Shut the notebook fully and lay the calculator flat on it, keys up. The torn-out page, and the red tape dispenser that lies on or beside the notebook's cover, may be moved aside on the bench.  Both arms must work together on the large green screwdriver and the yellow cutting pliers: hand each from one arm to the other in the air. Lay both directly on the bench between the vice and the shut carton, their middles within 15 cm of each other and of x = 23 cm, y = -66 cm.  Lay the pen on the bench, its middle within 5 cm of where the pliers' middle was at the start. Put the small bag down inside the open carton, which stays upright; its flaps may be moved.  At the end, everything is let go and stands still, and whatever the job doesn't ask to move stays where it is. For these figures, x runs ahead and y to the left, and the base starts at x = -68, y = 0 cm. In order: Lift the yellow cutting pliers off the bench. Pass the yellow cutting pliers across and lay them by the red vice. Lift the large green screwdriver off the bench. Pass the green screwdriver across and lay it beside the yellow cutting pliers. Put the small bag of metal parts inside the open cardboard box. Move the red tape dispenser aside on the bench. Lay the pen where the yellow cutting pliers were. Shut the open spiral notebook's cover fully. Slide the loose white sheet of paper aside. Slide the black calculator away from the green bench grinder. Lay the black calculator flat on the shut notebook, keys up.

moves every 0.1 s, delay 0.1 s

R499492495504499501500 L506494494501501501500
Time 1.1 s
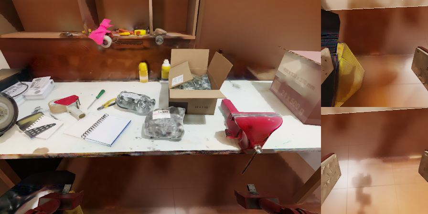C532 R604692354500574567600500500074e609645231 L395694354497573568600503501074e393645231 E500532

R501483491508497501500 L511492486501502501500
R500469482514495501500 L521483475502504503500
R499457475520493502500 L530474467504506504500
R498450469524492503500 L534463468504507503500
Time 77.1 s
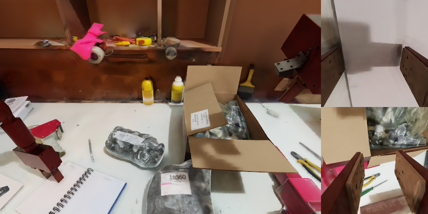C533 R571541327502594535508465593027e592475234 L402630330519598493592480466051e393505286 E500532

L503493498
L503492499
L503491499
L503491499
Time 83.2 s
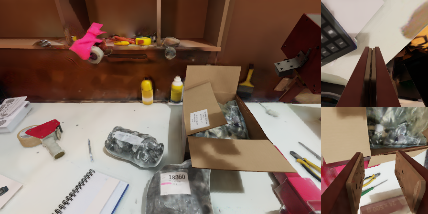C532 R574540332502594535508465593027e596474239 L366614296474594479552495414000e394486272 E500532

hold
L498510499
L497520497
L496529495
L495534494
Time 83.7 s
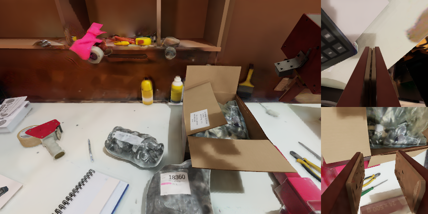C532 R574540332502594535508465593027e596474239 L365619296474594480551496414000e393488275 E500532

L500527500
L505517507e495513513
L511508516e500510509
L515502522
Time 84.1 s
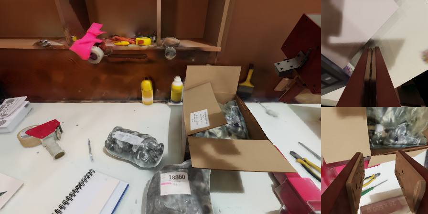C532 R574540332502594535508465593027e596474239 L367629298475595480552496414000e392495282 E500532

L517500525
L517500525
L517501524
L517501524
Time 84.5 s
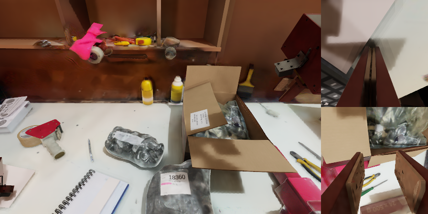C532 R574540332502594535508465593027e596474239 L374629309475595480552496414000e396499286 E500532

L517501524
L517500524
L514500526
L511501527
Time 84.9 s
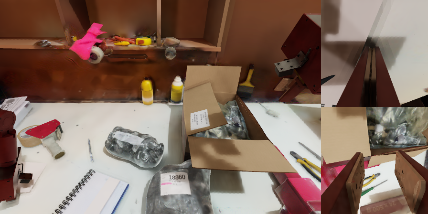C532 R574540332502594535508465593027e596474239 L380629319474595480552496414000e400503290 E500532

L505501528
L499501529
L497501529
L497501529
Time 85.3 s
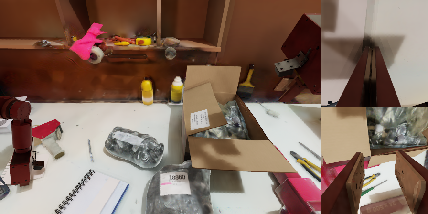C533 R571541327502594535508465593027e592475234 L377630328474595480552496414000e398511290 E500532

L497501525
L497501521
L499501511
L500501503
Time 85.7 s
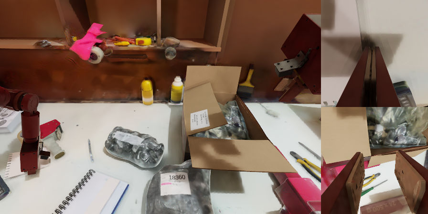C533 R571541327502594535508465593027e592475234 L376630336474594479552496415000e398517294 E500532

hold
hold
hold
L500491497
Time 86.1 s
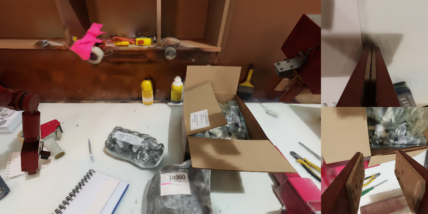C533 R571541327502594535508465593027e592475234 L376630336474594479552495415000e398517294 E500532

L501482493
L492467499501495500500
L482456505502489501500
L460470503506473503500
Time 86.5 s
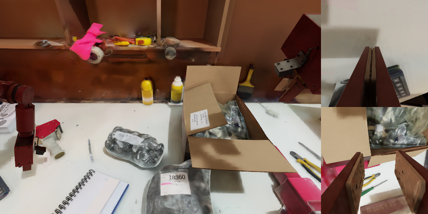C533 R571541327502594535508465593027e592475234 L374621335474594479555496417000e397513291 E500532

L441487498509459505500
L433495495509454506500
L434497496508454506500
L439499496508458505500
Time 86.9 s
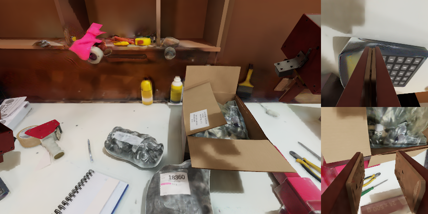C533 R571541327502594535508465593027e592475234 L346614335481596478595512471000e386514291 E500532

L444500495507462505500
L459499496505472503500
L472500497504481502500
L486500499502491501500e497507503
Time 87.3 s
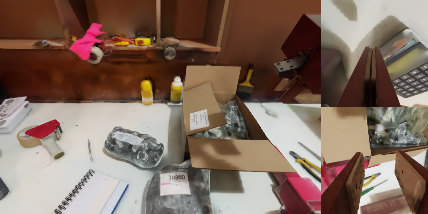C533 R571541327502594535508465593027e592475234 L329614334485597479598518512000e376520292 E500532

L497501499e503504504
hold
hold
hold
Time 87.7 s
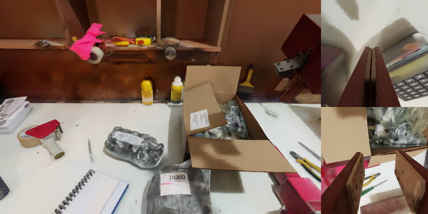C533 R571541327502594535508465593027e592475234 L327614334486597479597518517000e375522293 E500532

hold
L498507499
L497514498
L496525495
L495532494
L496528494e504514507
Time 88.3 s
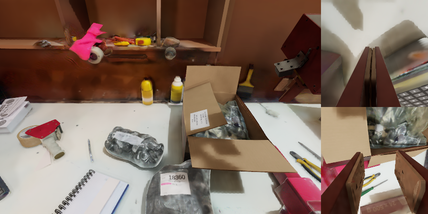C533 R571541327502594535508465593027e592475234 L326623332486597479597518517000e375524294 E500532

L497520495e506511507
L505510493499501500500
L514503492
L521499493498504499500
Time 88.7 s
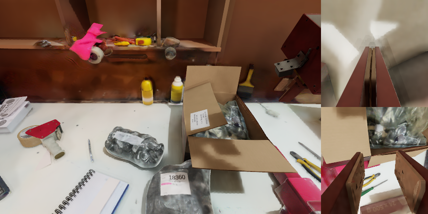C533 R571541327502594535508465593027e592475234 L328629329487597478597517516000e377525295 E500532

L524499495498507498500
L524499495499507498500
L524499495499507498500
L524499494498507498500
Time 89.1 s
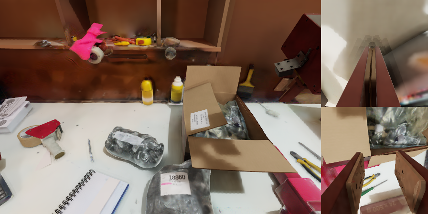C533 R571541327502594535508465593027e592475234 L338629327487596477599514506000e383520294 E500532

L524499493498507498500
L524500492498507498500
L524499492498507498500
L523499492498508498500
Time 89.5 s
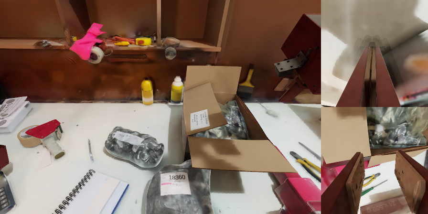C533 R571541327502594535508465593027e592475234 L347629324488596475599512497000e388516293 E500532

L522499491498508498500
L523499490498507498500
L523500490498507498500
L522500489498508498500e517492497
